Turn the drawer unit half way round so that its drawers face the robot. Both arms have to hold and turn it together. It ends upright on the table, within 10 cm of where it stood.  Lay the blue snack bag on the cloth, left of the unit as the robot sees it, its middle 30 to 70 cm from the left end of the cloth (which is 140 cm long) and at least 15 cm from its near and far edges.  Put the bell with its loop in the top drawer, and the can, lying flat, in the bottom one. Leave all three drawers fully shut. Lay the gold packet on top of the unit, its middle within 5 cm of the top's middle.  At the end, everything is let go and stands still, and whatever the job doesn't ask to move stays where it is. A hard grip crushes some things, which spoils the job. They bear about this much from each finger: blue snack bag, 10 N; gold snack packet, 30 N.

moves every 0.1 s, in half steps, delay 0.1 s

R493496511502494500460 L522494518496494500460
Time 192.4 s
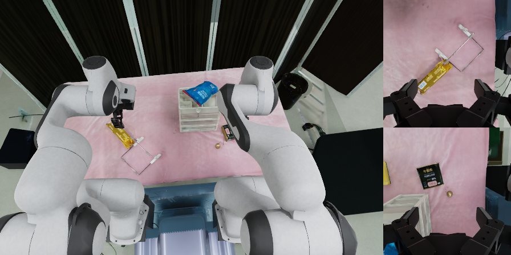C562 R551711373499600502501502400085e553626255 L428710373500600501501501400085e429625256

R486490521506486503460 L546488535494486497460
R481488528508484503460 L563482549492484497460
R488494517504490502460 L541488533494490497460
R488494517504490502460 L535488528494488497460
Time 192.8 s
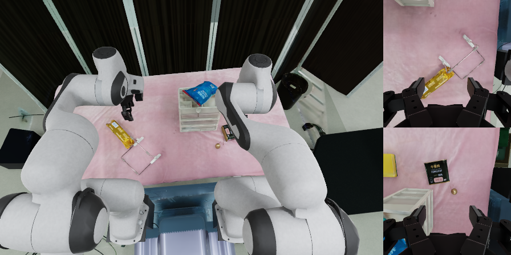C562 R548709377498600506511506401057e554625256 L437707381502600497510497401056e429621265

R483492522506486505460 L545488533492484497460
R481490528508484505460 L559486547490484497460
R488496517504488502461 L541492535494490499461
R488496517504490502470 L535492530494490497470
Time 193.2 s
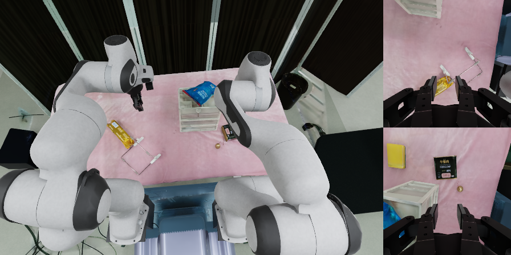C562 R545707382495599510520510403022e556624258 L447705388504600493520492402021e430619276

R483494522506486503478 L543492531494486497479
R481494528506484503487 L559490547492484497488
R488498519504490502500 L541496535494490499500
R488498519504490502500 L537496530494490497500
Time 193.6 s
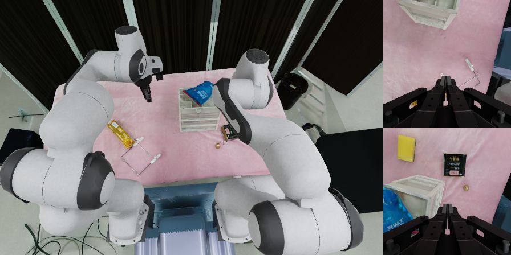C562 R542706386493599513529514405002e557623261 L456704395507599489529488405001e431617286

R486498521506484503500 L545496533492484497500
R479500526506484505500 L561498547490482497500
R488502519504490502499 L541500535494490499499
R488502519506490503499 L535498530496490498499
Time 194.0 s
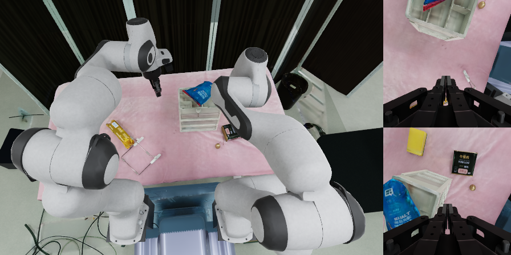C562 R539706390490598516538519409002e558622264 L466704403510599486538483409001e432618297

R483504522506486503499 L541500531494486497499
R481508526506484505499 L561504547490484497499
R490506519504488502499 L540508537492490499499
R488504519506488503499 L535504532494490497499
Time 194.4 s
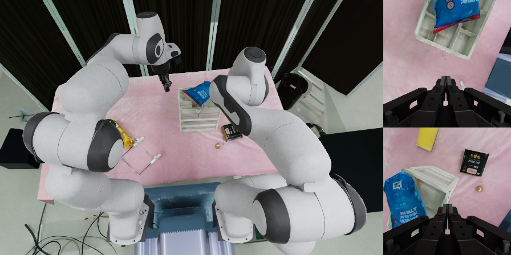C562 R537707394486597519546523414002e559621268 L475705410513598482546478414001e434619308

R484506520506486503499 L541504533494484497499
R479512526506484505499 L560510545492484497499
R488510519504490502499 L542512535494490499499
R488506519506490503499 L535508532494490499499
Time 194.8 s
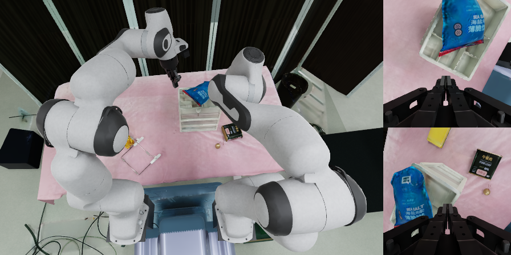C562 R533709398483596521553527420002e560620271 L484707417516597480554474420001e435622318

R486508521506486503499 L541506533494486497499
R481516524506484503499 L558514542492484497499
R488512521504490502499 L542516535494488497499
R488506517504492502499 L529508527496492500499
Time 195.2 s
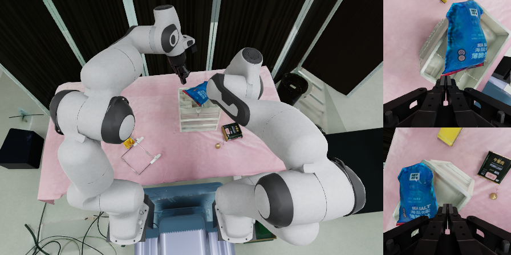C562 R530711402480595523560531426002e560619276 L494710424520595478561470427001e437627328

R491506513504490502499 L524504521496492500499
R491510513504492502499 L530508521496492500499
R493508511504494502499 L524510521496494498499
R495504510 L514504516498496498499
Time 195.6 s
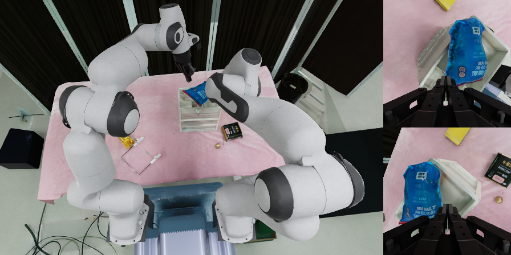C562 R529712405477594525564533431002e561619278 L498711428522595477565468431001e438630333

R495504508502496502499 L513502511498496500499
R495506508 L513504509498496500499
R495504508502496500499 L513506509498496500499
R495504506 L509506511
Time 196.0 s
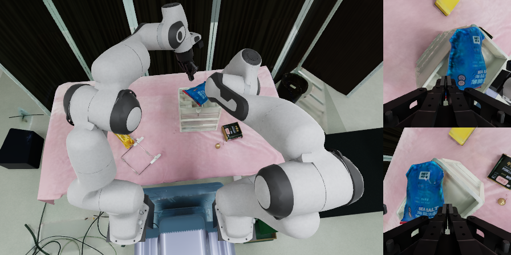C562 R528713406476594525565535433002e561618280 L501712429523594477567467433001e439632336

R495502506500496500499 L511504511498496500499
R497502506 L509502509
R498502504 L504502504
R498502502
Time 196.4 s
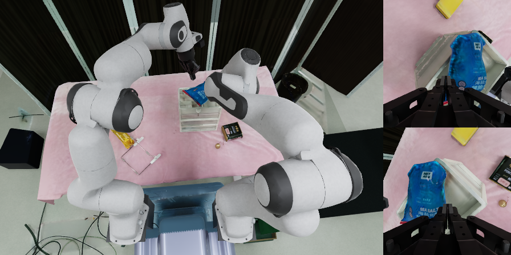C562 R528713407476594525566535434002e560618281 L503712431524594476568467434001e440633338

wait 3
R500516504 L502516498
R499532506500498500499 L504534498
R499544508 L506546499500498500499
R499542508502498502499 L508546499
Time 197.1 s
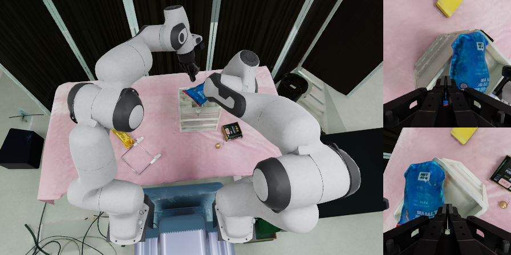C562 R527719408476594524567534434002e560618284 L503718430524594476568466435001e440634339

R497532506 L506532497
R495526506 L507526495
R491514505 L507516495
R491506505 L506510497
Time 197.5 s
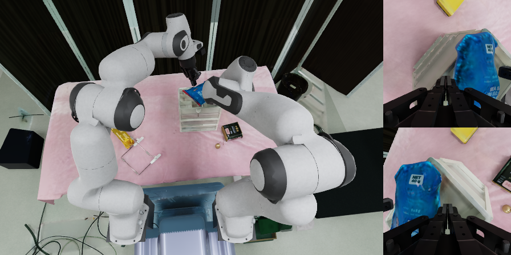C562 R526724409475594525567535435002e559617289 L504723429523594476569466435001e441634339

R495502506 L509502495
R495500508 L509500495
R493500507 L507500493
R493500507 L507500493
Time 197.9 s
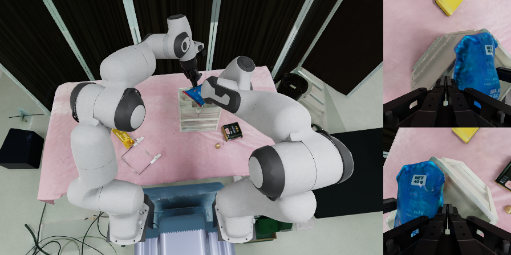C562 R526725410475594525567535435002e558617290 L505724429523594476568467435001e441634339

R494500503 L505500494
R496500504 L507500495
R496492502 L504492496
R498484502 L504486496
R498464500 L504466496
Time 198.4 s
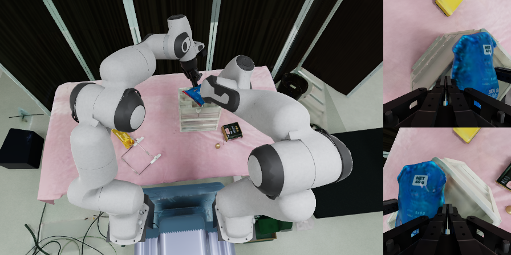C562 R525724411474593525567536435002e558617290 L505722429523594477568467435001e441634338

R498452500 L505454494
R498444500 L504446496
R498446500 L504448496
R498468500 L504472496
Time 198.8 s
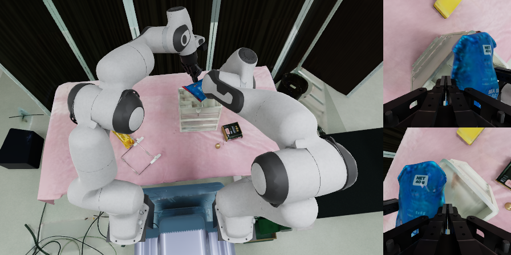C562 R525713411474593525567536435002e560618286 L505712429523594477568467435001e441633337

R498490498 L505492494
R498504500 L505506494
L504502498
L504498498
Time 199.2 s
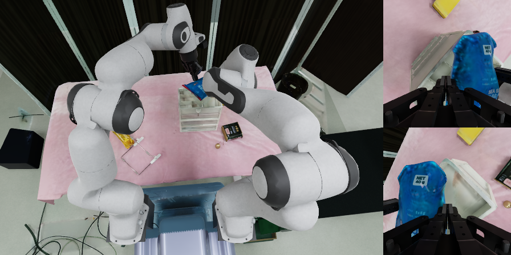C562 R525712410474594524567535435002e560618285 L505711428523594476569467435001e441632336

L504500498
L504500496
L504500498
hold
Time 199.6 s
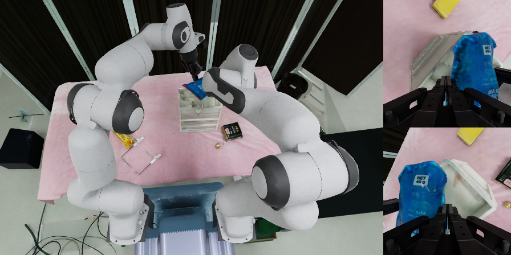C562 R525712410475594525567535435002e559618285 L506711428524594476568467435001e440632336

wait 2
R469500505 L474502501
R441502510 L447502502
R420502513 L427502504
R453500509 L462500500
R459500508 L468500499
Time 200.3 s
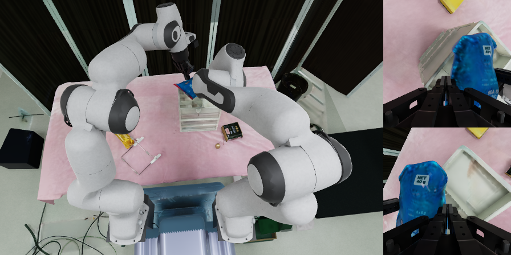C562 R513713412475594525568535435002e557617289 L494712430524594477569467435001e437631335

R445500508 L454500499
R420500511 L429500502
R422500514 L429500502
R432500513 L439500501
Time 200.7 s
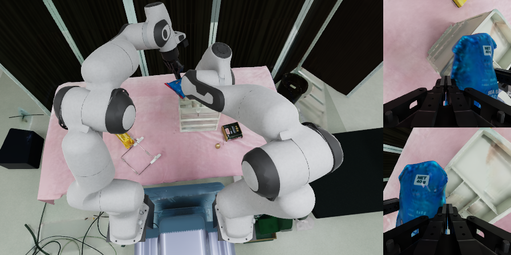C562 R501713413475594524567535435002e553617294 L481712431524594477569467435001e434629333

R432500511 L439500501
R428500512 L433500503
R430500513 L435500503
R430500513 L437500501
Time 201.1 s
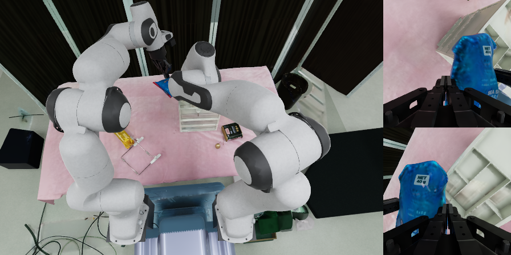C562 R486714415475594524567535435002e549618299 L467713433524594477568467435001e431629333

R430502513 L436502501
R430504515 L435504503
R436506513 L441506502
R436512513 L441512502
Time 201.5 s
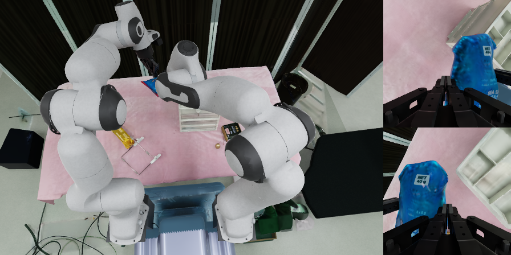C562 R472715416475594524567535435002e544619306 L453714435524594477569467435001e428629333

R436516513 L441516502
R444516514 L450516501
R448520514 L451522503
R448526514 L451528503
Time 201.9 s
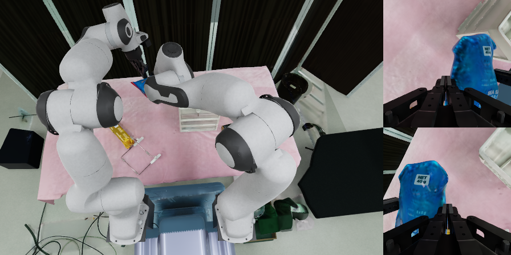C562 R461719418475594524567535435002e538621313 L442718436524594477568467435001e425630335

R452526513 L456526501
R454530513 L458532501
R456536513 L460536500
R460534514 L464534498
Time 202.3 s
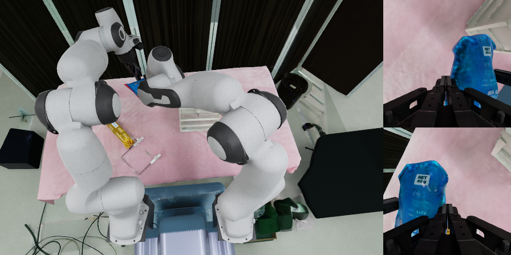C562 R451726419475594524567535435002e533624319 L432725437524594477568467435001e423632337

R462540514 L464542500
R468542515 L470546501
R468542513 L470544499
R468548513 L470552497
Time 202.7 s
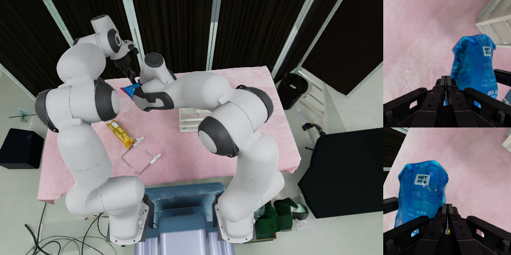C562 R443736420475594524567535435002e528629326 L424735438524594477569467435001e421635341

R474548513 L476552497
R477552512 L478554498
R476556514 L478560498
R478556514 L480560498
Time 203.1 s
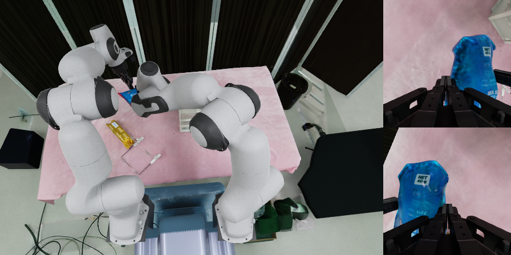C562 R438747420475594524567535435002e522635332 L419746439524594477569467435001e419638345

R479558512 L480562498
R478560514 L480564498
R478558514 L480562498
R478554514 L480560498
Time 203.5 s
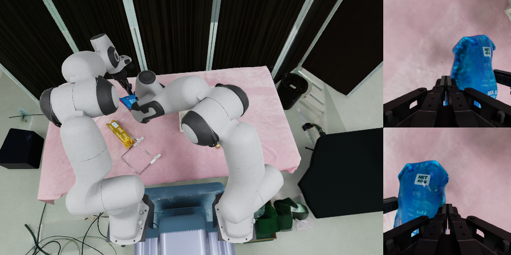C562 R433761421475594524567534435002e516642337 L415759439524594477569467435001e417643350

R480558514 L480564498
R482560514 L482564498
R488540515 L488544497
R493532513 L494536497
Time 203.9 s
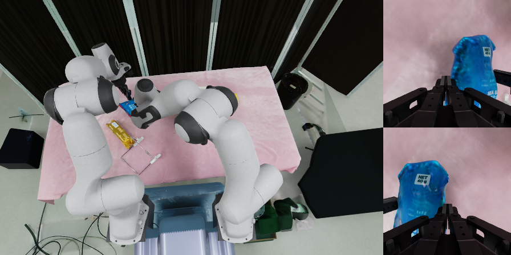C562 R430774421475594524567535435002e511649342 L411772440524594477569467435001e415649354

R497528512 L496534496
R499534512 L499540494
R499530512 L500534496
R500510514 L500516496
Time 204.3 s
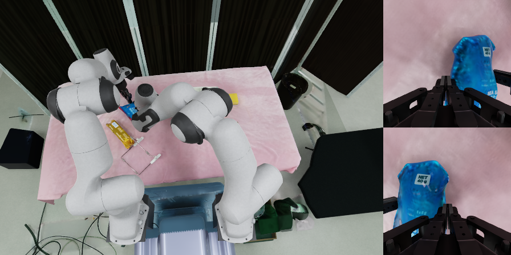C562 R429780421475594524567535435002e508653344 L411779440524594477569467435001e414652357

R501506512 L500512496
R505506509 L498512496
R508504505 L496508500
R514502500 L489504505
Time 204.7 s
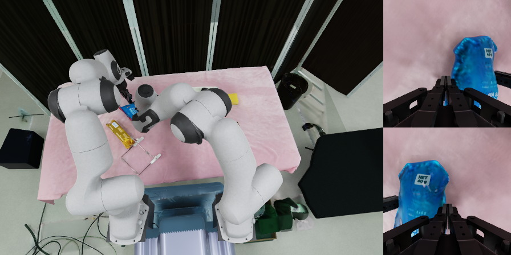C562 R429781421474594524567535435002e508654344 L411780440524594477569467435001e414654358

R521500492 L483500510
R525486489 L476486514
R528472487 L474472513
R523442492 L477442510
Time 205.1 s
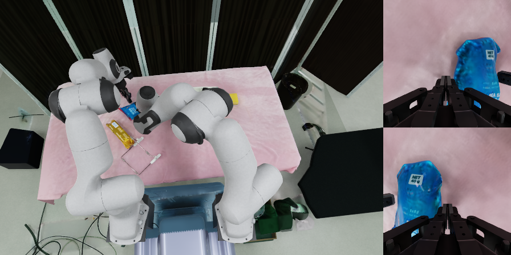C562 R431778419474593525567536435002e510650342 L409777443525594477568466436001e413654358

R523426490 L479424508
R519450494 L484446502
R515486496 L486486498
R510514501 L490514497
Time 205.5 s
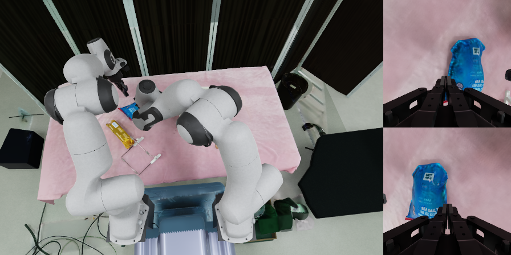C562 R433768418474593525567536435002e514644338 L408767444525594476568466435001e413651355

R508506503 L490508501
R508496505 L490496503
R510498503 L490496499
R508500501 L492502497
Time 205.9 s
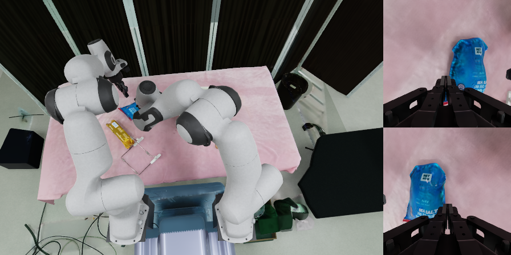C562 R433769418474593525567535435002e513644339 L407768444524594476568466435001e413651356

R504500500 L494502499
hold
hold
hold
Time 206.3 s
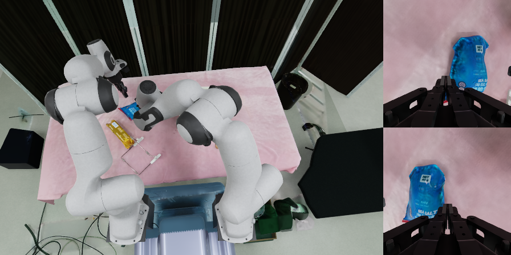C562 R434769418475594525567535435002e514643338 L406768444524594476568466435001e414651355

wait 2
R517460496500506498540 L518458498500506500540
R531420493502512496540 L537418496498512500540
R540392488503514494538 L549388491498514502538
R536400484503512494530 L543394489498514502530
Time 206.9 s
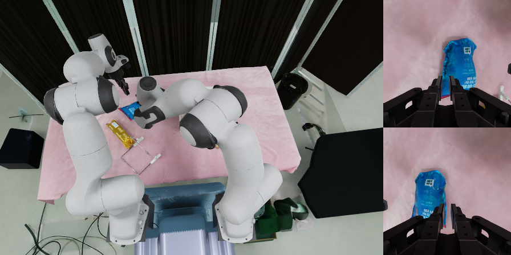C562 R439754417478594528563535431020e518636331 L412753444522594474563466430020e416647352

R536414488502512496521 L540410488498514502521
R537412490504514496513 L541408490498514500513
R540412488505514494505 L549408491498514502505
R542414486503514494500 L549414489498514502500
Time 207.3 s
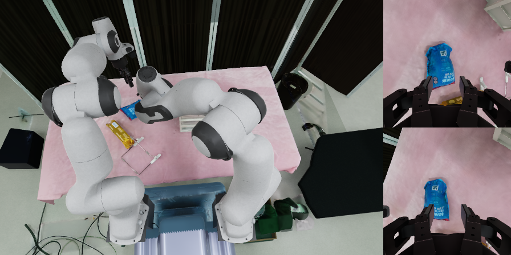C562 R446735415484593532558535426041e527627320 L421734442518594471556466424042e420640347

R546426487502514496500 L556430488498514502500
R552432488502516496500 L562438489498514500500
R552450484504514496500 L562452489498514502500
R552460484504512496500 L559462490498514502500
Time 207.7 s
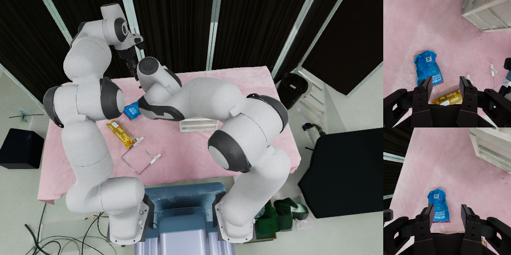C562 R457720412490593535550535421041e536621311 L434721440514594469547466419042e424637344

R540474488502510496500 L545476491498510502500
R543480489502510496500 L549482489498508500500
R548478487502512496500 L558482488498510500500
R550482485502512496500 L558484488498510502500
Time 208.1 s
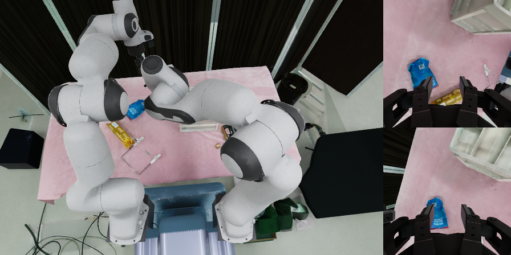C562 R466715410495593538545536418041e543619305 L445717439512594467541465416042e428636343

R552486486502510496500 L557490490500510502500
R554494486502512496500 L557498490500512500500
R558496486504512498500 L564500489498512500500
R558496484504510498500 L568504489498512502500
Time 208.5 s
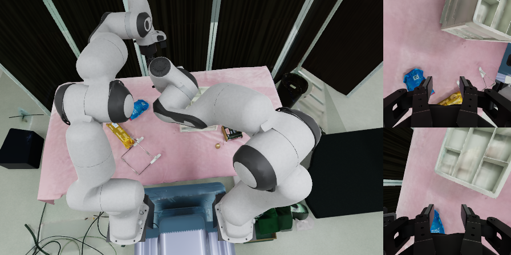C562 R478713407501592539538536415041e550617298 L458715436508593465533465413042e432637343

R558502482504512496500 L565506491498510502500
R564506483502512496500 L567508491500510502500
R562506483504512496500 L568506489500512502500
R564506481504512496500 L568504489498512502500
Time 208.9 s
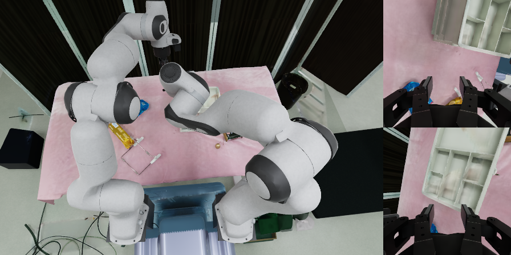C562 R491714403506591541531537413041e556617291 L472717434504593464526465410042e437639345

R566508481505512494500 L567506491498510502500
R564506481502512496500 L569506491498510502500
R564506483504512496500 L570506489500512502500
R558506484504512496500 L564504489498510502500
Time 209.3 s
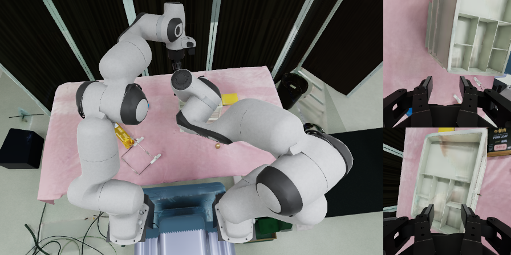C562 R505715399513590542524538411041e561618284 L487718432500593463518464409042e442642347

R537504490502508498500 L539502496498506500500
R527502493502506498500 L528502497498504500500
R529502493502506498500 L526500497500506500500
R533504492502506498500 L535500492500506502500
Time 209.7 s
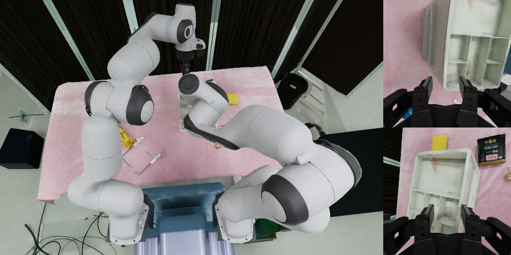C562 R512716397516589543520539410041e563619280 L495719431498593463514463408042e446645349

R525502493 L529502495500504502500
R517500496502504498500 L518502498
R514500498 L514500498500502500500
R514500498 L517500496500504500500
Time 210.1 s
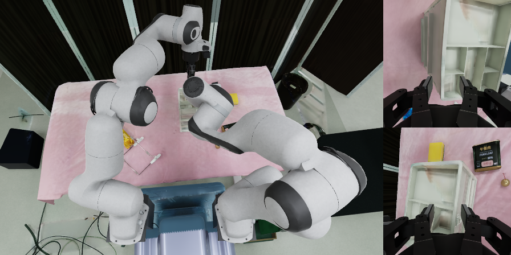C562 R517717396518588543518540410041e565619277 L500720431497593463512463408042e448647350

R514502498500502500500 L517500496
R514502498500502498500 L512502497498502500500
R514500498500502498500 L512500497
R508498499 L508498497
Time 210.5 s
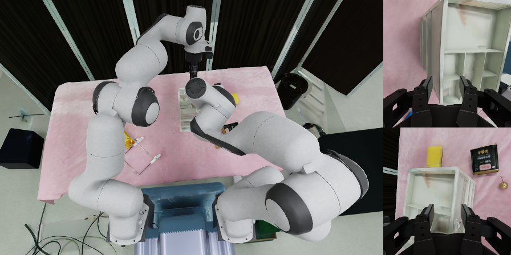C562 R519717395519588542517540410041e565620275 L502720430496593462511463408042e449647351

L504498498
hold
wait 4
R500514502 L502512498500502500500
R500528504 L502528496
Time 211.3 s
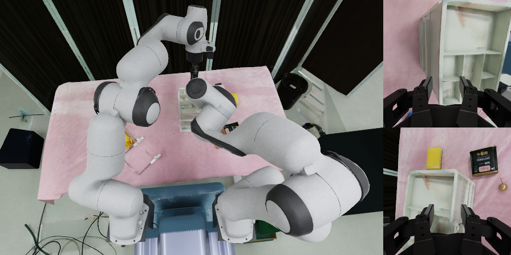C562 R520718395520588542517540410041e564620276 L503720430496592462510463408042e450648351

R499536506 L502536496
R499528506 L500532498
R500518504502502500500 L500520500
R500510502 L498510500
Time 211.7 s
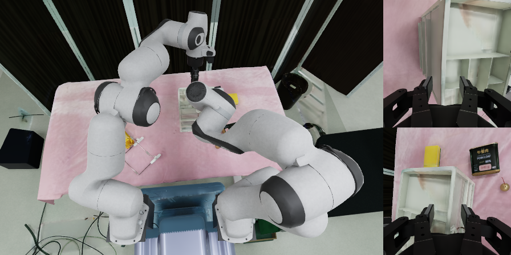C562 R520724396520588542517540410041e562619279 L503727429496592462510463408042e450648351

R500510502502502502484 L500510500500502500483
R500510502500500502484 L500512500500502500483
R500516502500500500486 L500516500502500500486
R500516502500500500495 L500518500502500500495
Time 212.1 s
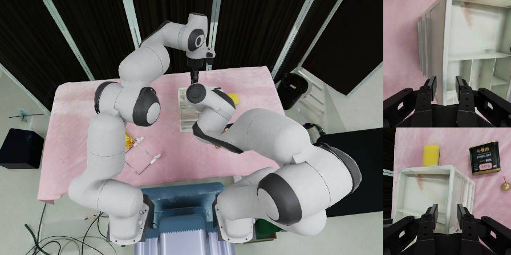C562 R520726396520588542516540410025e561618280 L503729429496592462509463408024e450649351

R500514504 L500514498
R500506502502500500475 L498506498500500500475
R500502500502500500475 L500502500500500500475
R500500498500500500478 L500500500500500500478
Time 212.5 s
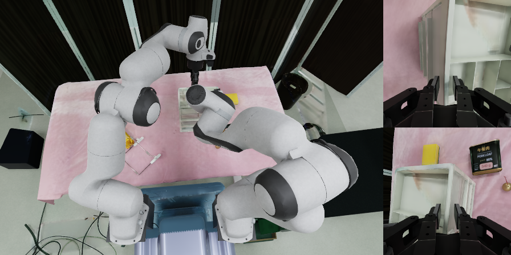C562 R520728397520588543516540410014e560618282 L503730429495592462509463408014e450649351

R500500498500500502486 L500500500500500500486
R500500498500500502486 L500500500500500500486
R500500498500500502486 L500500500500500500486
hold
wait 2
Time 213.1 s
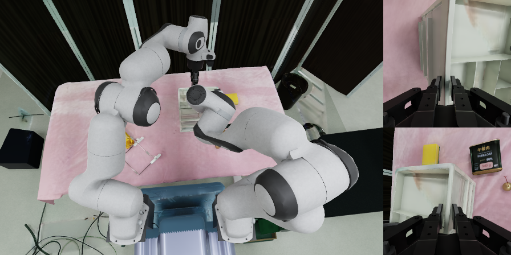C562 R520728397520588543516540410014e560618281 L503730429495592462509463408014e450648351

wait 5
R498470500 L500476500
R498440500 L500450500
R498422500 L500430502
R498428502 L498432504
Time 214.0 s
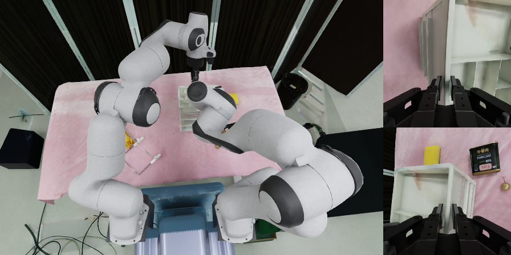C562 R520719396519588543516540410014e563619277 L503722429495592462509463408014e450647350

R502448504500494498490 L496454504500494500490
R505456509500488498490 L492462503500488500490
R509468513500478500490 L486474500502476500490
R510478515500472500490 L482484498502470500490
